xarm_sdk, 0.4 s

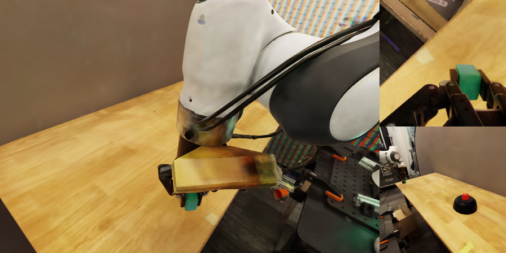R 394 488 66, 1 2 -100, 62 79 2, 24. Camera 262 699 394, 50 -68 -53, -76 -65 11
arm.set_servo_cartesian([394.4, 488.1, 65.8, 178.8, 0.0, 141.8])
arm.set_gripper_position(250)

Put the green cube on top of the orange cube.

arm.set_servo_cartesian([431.0, 383.1, 151.2, 180.0, 0.0, 130.8])
arm.set_gripper_position(1)
